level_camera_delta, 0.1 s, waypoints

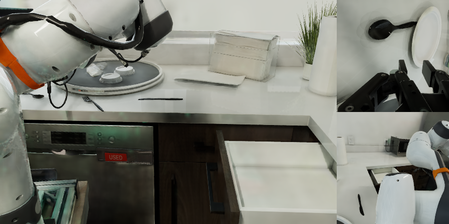R -457 361 1139, -62 70 37, -61 -72 34, 27. Camera 667, 0 40 91, 100 0 0

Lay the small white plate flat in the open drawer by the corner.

R477507512504498509501
